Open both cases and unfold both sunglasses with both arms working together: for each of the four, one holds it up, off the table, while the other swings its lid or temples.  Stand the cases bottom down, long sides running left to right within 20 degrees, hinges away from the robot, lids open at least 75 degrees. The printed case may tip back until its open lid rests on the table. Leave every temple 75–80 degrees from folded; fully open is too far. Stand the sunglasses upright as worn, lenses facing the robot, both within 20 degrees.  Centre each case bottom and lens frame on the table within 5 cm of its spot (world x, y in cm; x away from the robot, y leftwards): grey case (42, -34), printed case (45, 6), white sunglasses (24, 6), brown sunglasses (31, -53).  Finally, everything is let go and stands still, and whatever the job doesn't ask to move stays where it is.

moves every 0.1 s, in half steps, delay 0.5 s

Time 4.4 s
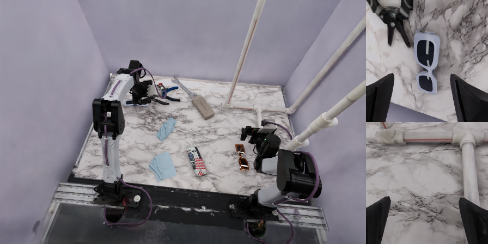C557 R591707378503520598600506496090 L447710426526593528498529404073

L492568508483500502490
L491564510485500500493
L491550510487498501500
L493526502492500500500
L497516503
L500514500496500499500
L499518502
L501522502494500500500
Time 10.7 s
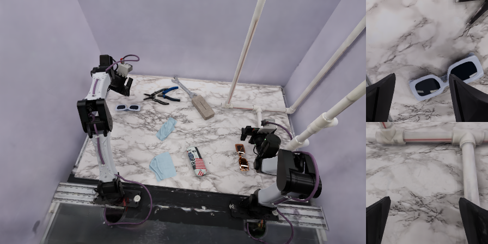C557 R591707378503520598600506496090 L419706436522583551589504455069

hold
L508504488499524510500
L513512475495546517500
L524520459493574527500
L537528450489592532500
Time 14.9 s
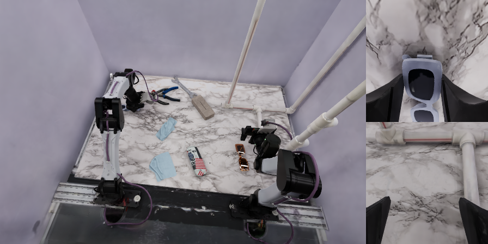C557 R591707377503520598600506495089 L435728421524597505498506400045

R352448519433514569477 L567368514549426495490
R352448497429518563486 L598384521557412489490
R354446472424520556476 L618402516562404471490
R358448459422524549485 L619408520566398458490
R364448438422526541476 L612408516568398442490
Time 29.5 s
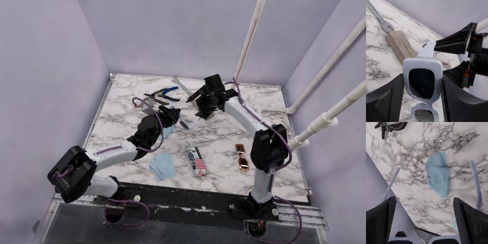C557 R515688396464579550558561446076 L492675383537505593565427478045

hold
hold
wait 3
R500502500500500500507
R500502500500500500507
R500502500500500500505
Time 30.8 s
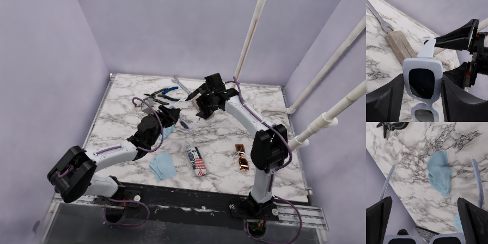C557 R515687396464579550558561446086 L492674383537505593565427477045

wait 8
R505502497501500498500
R508502492499502496500
R526484482500506492490
R541466472503512488490
R559436450509520482493
R572412433515526477500
R569396423519528476509
R560394419521526477509
R542424429514522479511
R537458442508518479505
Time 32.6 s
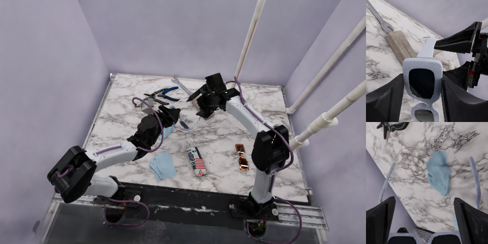C557 R517685395466579551558561445077 L492674383537505593565427477045

R532496467499516481500
R526514482496512484500
R517520490495508488500
R513516491496506491500
R509516490496504491500
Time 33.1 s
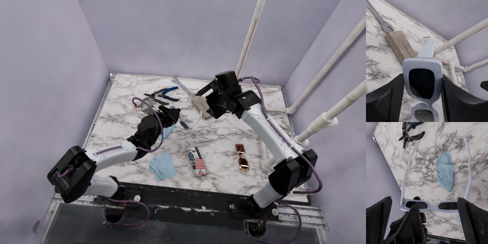C557 R526660383478570568555566450087 L492674383537505593565427477045

R509516490496504493500
R507514489496502493500
R506510493497502495500
R504502495
hold
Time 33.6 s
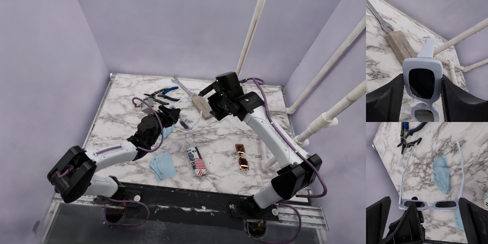C557 R529659381484570569555565448089 L492674383537505593565427477045

hold
hold
hold
hold
hold
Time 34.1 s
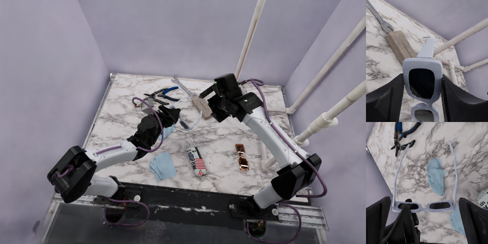C557 R530661380487572568557562446089 L492674383537505593565427477045

R488510505500490508489
R479518509500482515489
R480544511497478518466
R485558517497476520474
R493554519499478518481
R493554519499476518473
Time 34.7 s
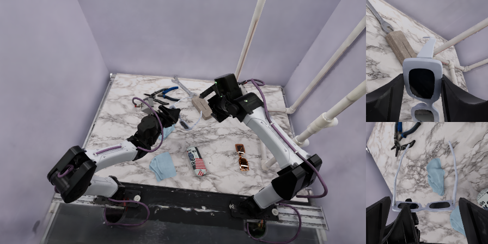C557 R530661380487572568557562446088 L492674383537505593565427477045

R490552520501476519474
R492550521502476517480
R497560520498478514479
R500564521494482513480
R500570521493484511486
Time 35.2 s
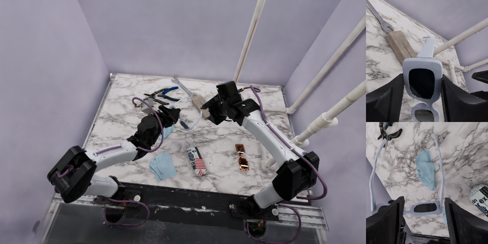C557 R530675379478577560557560444050 L492674383537505593565427477045

R499562520493486509494
R494544521498488508500
R483532524502490507500
R476530527505490505500
R474534526503492505500
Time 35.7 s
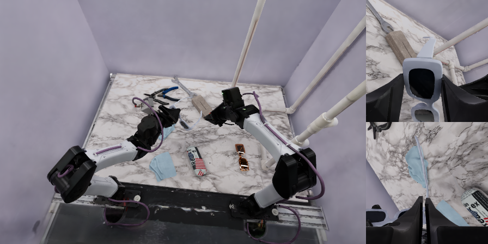C557 R532686379469578554556561445005 L492674383537505593565427477045

R478530521503492505500
R479526517501494504500
R477520516503492505500
R473522515501492504500
R473524515501494504500
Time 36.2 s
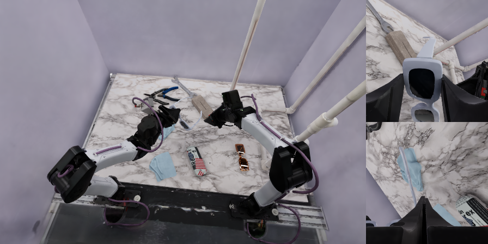C557 R532694381466579551556561444000 L492674383537505593565427477045

R475524516499494504500
R477516516501494504500
R479514517501496504500
R481508516503496505500
R483502516503496505500
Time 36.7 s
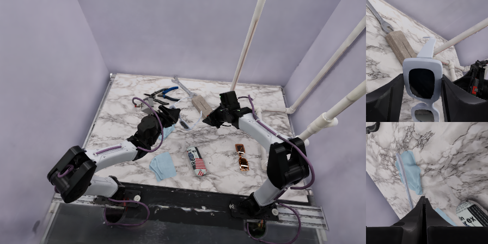C557 R530697383466579551557561444000 L492674383537505593565427477045

R485502517503496505500
R488504515
R488504515
R488502513
R491494512
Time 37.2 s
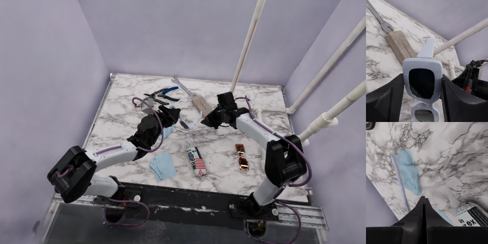C557 R529700383465579550558560445000 L492674383537505593565427477045

R493486511
R495484509
R498490506
hold
R502502499
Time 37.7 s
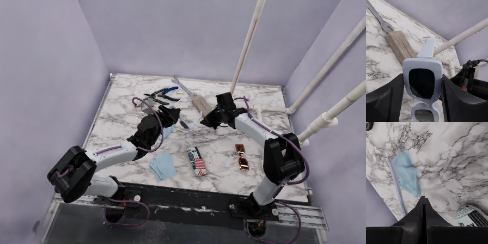C557 R528702384465580549558560445000 L492674383537505593565427477045

R503502497
R503502497
R503502497
R501502496
R501502496
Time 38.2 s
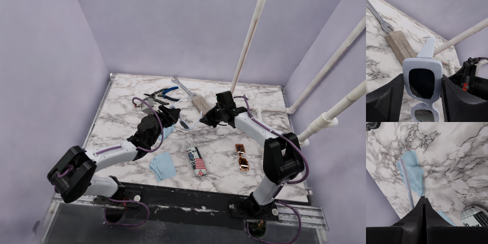C557 R527700385463578551557562446000 L492674383537505593565427477045

R501502496
R502502499
R501502496
R501502496
R501502496
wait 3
R501502498
R499502498
R498498499
R495496503
R492492506
R489488509
R486486513
R486488513
R489494511
R489496511
R491498510
R492498508
R493498509
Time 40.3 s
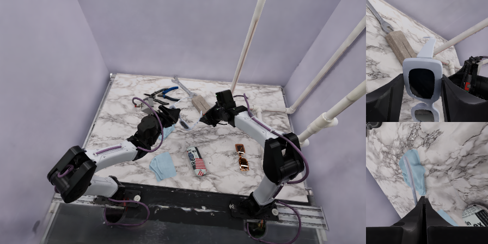C557 R526698386463578550557562447000 L492674383537505593565427477045

R493500509
R493500509
R494500507
R496498505
R499496504
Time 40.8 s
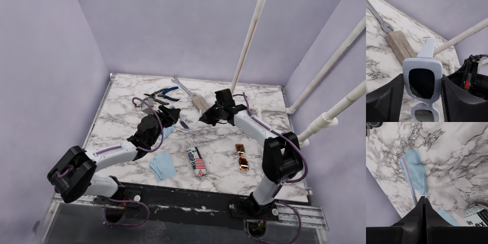C557 R525698386463578550558562446000 L492674383537505593565427477045

R499496504
hold
hold
R508502494499500498500
R512504485497498497500
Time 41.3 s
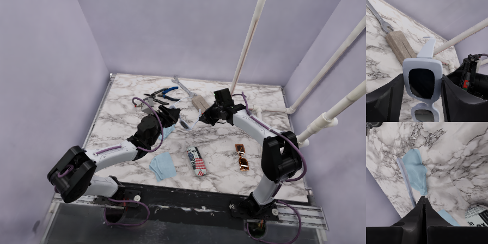C557 R524698387463578550558562446000 L492674383537505593565427477045

R532490476495502495500
R550478468494506492500
R558442464499512487500
R561408467506518485500
R538374473517520484514
R517354482525520484507
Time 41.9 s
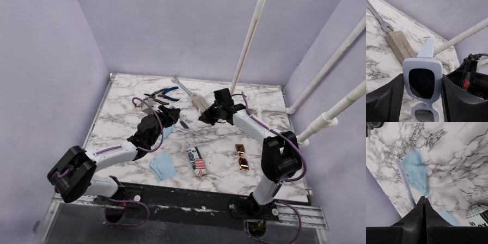C557 R524698387463579550558561446000 L492674383537505593565427477045

R504376485523518485526
R499404481516514488516
R511438482508514488540
R521454485506516487527
R519456484505514489540
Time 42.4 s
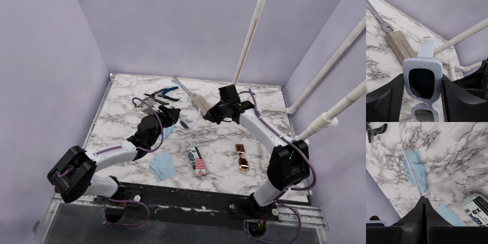C557 R531685383472579554557559443005 L492674383537505593565427477045

R514454485507512489529
R512458487507510491533
R513464491506508493517
R513480491504508495509
R515490492501506496500
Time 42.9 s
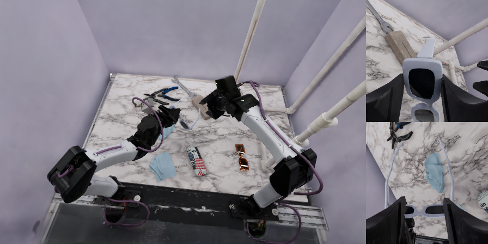C557 R528668382480574564557562447053 L492674383537505593565427477045

R513496491
R512496493
R512494493
R510494494
R510494494
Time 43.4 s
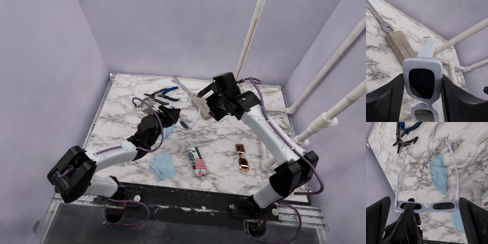C557 R528662382485572568557562446089 L492674383537505593565427477045

R508494494
R505492495
R505494495
hold
R502506501
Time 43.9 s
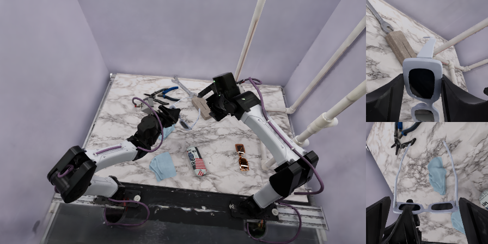C557 R528662381486573567557562446089 L492674383537505593565427477045

R500508500
R500508500
R498508499
R500508500
R500508500
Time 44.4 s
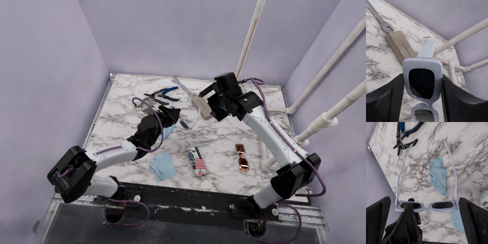C557 R529660381486571569557563446089 L492674383537505593565427477045

R500508500
R500508500
R498508499
R499506502
R498504501
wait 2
R488486513522488496500
R476468527541476493500
R468468518562462486490
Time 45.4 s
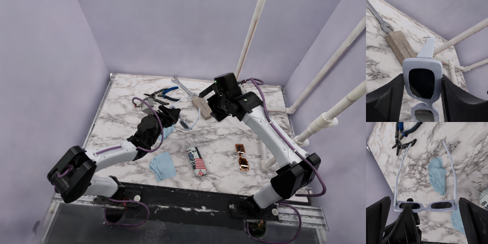C557 R529661380486572568557562446089 L492674383537505593565427477045

R459454505579450484490
R457448492592442482485
R453440491598438481492
R446436491605434481487
R441436490607430480492
R437436481612426479487
R437432472615424480492
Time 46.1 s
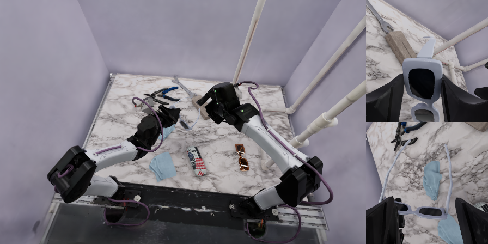C557 R527667379480562576570564467079 L492674383537505593565427477045

R442438470618424478486
R447446465618424477492
R458462478605436479489
R462486487590448481494
R455492492570462488495
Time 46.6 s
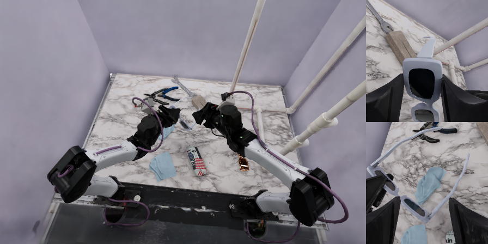C557 R519672373451527583580552530058 L492674383537505593565427477045

R450490493553472496500
R444500499537480500500
R441516504527486501500
R449518505518488501500
R462502508516492502500
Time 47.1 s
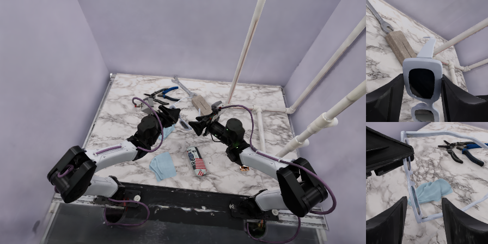C557 R512676369427503568567521571045 L492674383537505593565427477045

R479470509519494507500
R483464508517496507500 L502492501
R486464506515496506500 L502492501
R486464506515496506500 L502492501
R486464506515496506500 L502494501
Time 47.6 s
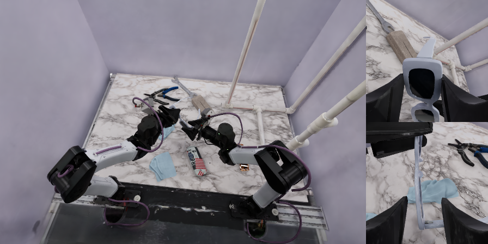C557 R504687369421500561561511579045 L492675383537506593566428478045

R486466506513496506500 L502494501
R486470505513496504500 L502496501
R491476502510496503500
R494488498506496502500
R498498499
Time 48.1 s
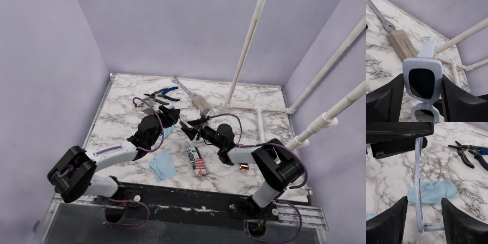C557 R504686369421498561560510579045 L492675383537506593566428478045

hold
hold
hold
hold
hold
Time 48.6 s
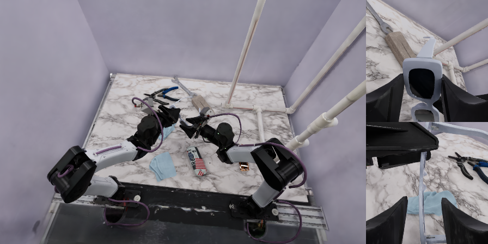C557 R502682370420493559559506581045 L492674383537504593564427477045

R502500501498502499460
R500500500498502499460
R500500500498502499468
hold
R503502503
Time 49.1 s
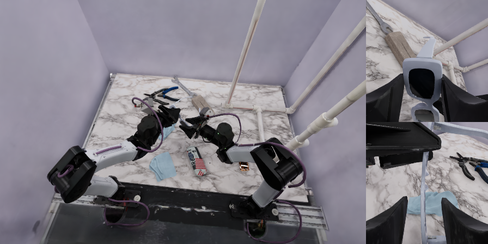C557 R502682370419493558558506581045 L492674383537504593564427477045

R503500503
hold
hold
hold
hold
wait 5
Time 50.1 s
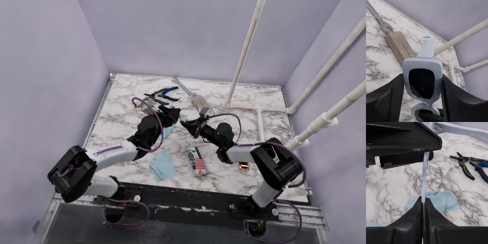C557 R502682370419493558558506581004 L492674383537504593564427478045

hold
L500500500500500500514
L500500500500500500508
L500500500500500500507
R497496495
R494494492504494501497
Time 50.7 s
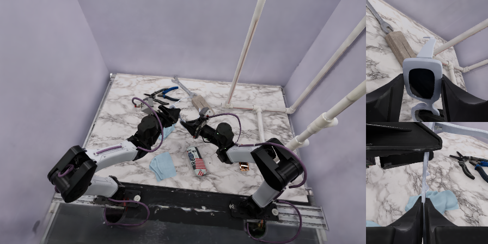C557 R502682369419494559558506581004 L492674383537504593564427478045

R494492492506494502496
R496492493506494502497
R496492493506494502497 L486514484496500507512
R495494495506494502497 L474532468491502516512
R497504497501496498497 L443520451494502529510
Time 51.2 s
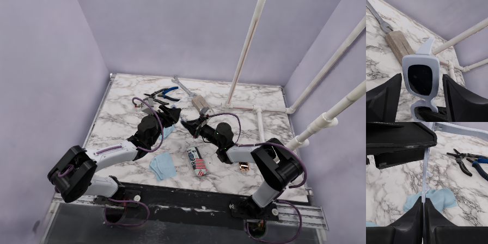C557 R502683371421495561561508579004 L492674383538504593564427477053

R498518499497498495497 L417508440498502539500
R477536508490498485497 L387472457505498551500
R454550516485494477497 L367450480510492561500
R412564526482488468497 L350446486510486571500
R381584525476484458497 L355434477508488575500
R363604514472480451497 L361438447506490576500
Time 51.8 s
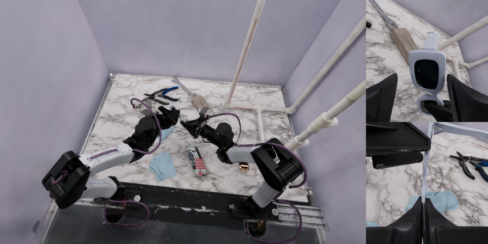C557 R501682369419494558558507581004 L487673378538507592569432477065

R362612504473480447497 L363446425504492578500
R371618487474480443496 L373450403505490572500
R376624474477480440497 L383450389507488566500
R384628456478478436497 L415462402505488551500
R387626442481476435497 L439478421502490540500
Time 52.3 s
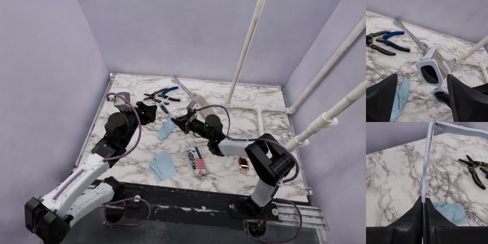C557 R487682374415501552552504585004 L462655374527505596587457477065

R398626424483474433497 L470504457495496526500
R410628413487472434497 L484520481491498516500
R417620401492472438497 L497520495492500508500
R421610395495470443497 L501512498495502505500
R440604409498474454497 L500504500
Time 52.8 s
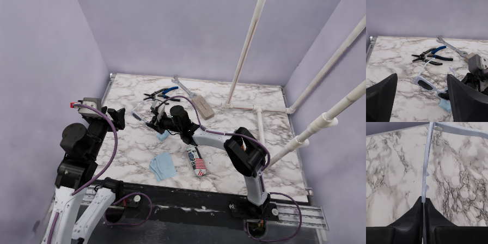C557 R453692370410527534535500594004 L437634354515497599599494485065

R456600426500480463497
R495612457498490468497
R514616481497496472497
R527606499496502476497
R528596504497502481497
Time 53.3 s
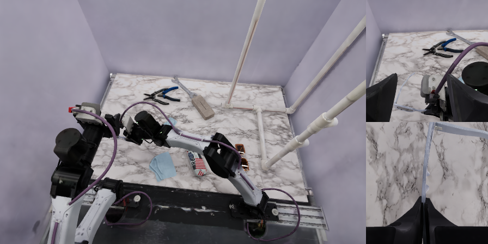C557 R431700354413546517517495598004 L435636352514502599599501486065

R526588503497502481497
R524582503498502483497
R522574504498502485497
R522564504500502485497
R519560505499502487497
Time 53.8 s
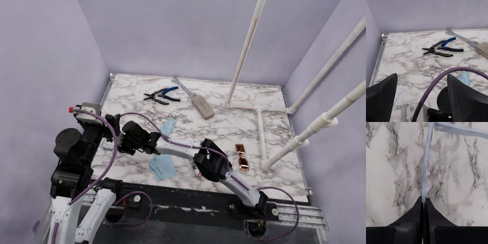C557 R425710345416554510508494600004 L435636351514502599599501486065

R519558505499502487497
R520558503499502487497
R520560503499502487497
R520556503499502487497
R515540504498502491497
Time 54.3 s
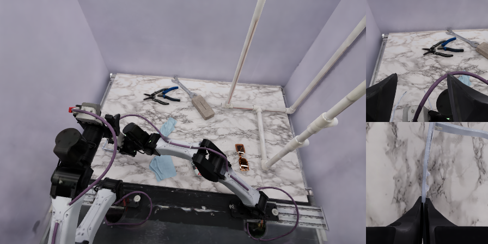C557 R426714345417556510508495600004 L435636351514502599599501486065

R509516505
R503496505
R501492502
R500492500
R499494498
R499494498
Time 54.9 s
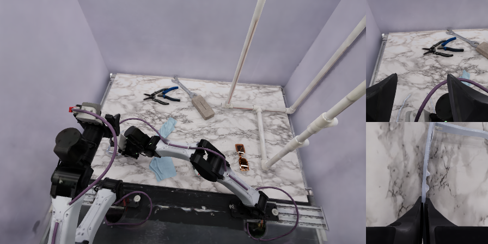C557 R428722345421560510508495600004 L435636352514503599599501486065

R499494498
R499494498
R499494498
R499494498
R499494498
R501494498
R501494498
R501494498
R501494498
R501494498
R500494500
R501494498500500500514
R499494498500500500506
R500494500500500500505
R498494499
R498492499
R498492499
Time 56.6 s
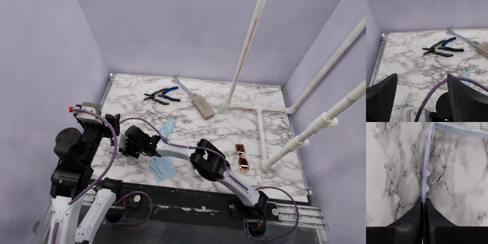C557 R428722345421560510509494599004 L435636352514503599599501486065

R496492501
R502494499501500498511
R507496496497500495511
R509474496495502495512
R509450496495504495500
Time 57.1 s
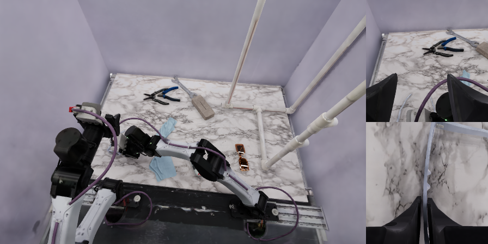C557 R429722345421561510509495599010 L435636352514503599599501486065

R528426510490514491508
R549412520485526488505
R598422535473544478515
R643446552465560468512
R682472556459572460520
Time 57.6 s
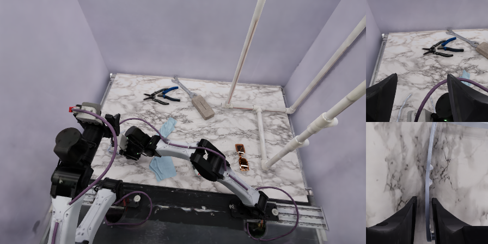C557 R431723344424564509508497600023 L435636352514502599599501486065

R705500548453580452512
R715520524450582447520
R712524504450582447512
R713522488452582447520
R713512480456582449512
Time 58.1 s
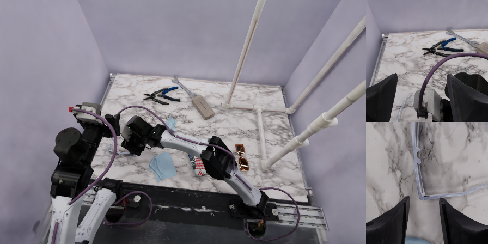C557 R442708350431571515526505596041 L435636352514502599599501486065

R706504474461580452520
R699500470465576453512
R662502470471562461514
R626506472478548467506
R579514476484530477500
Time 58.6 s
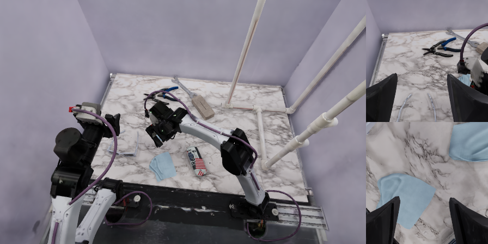C557 R481705358465591521573513567073 L435636352514502599599501486065

R550520476486518482500
R532520482489510487500
R525518486491506487500
R524518488493506488500
R524518490492504490500
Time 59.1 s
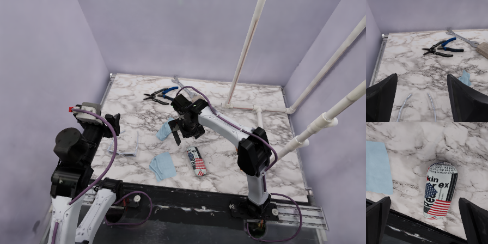C557 R506702357486598517592506538089 L435636352514502599599501486065

R519518491494504490500
R514514494496502493500
R509510498
R502506501
R500506500
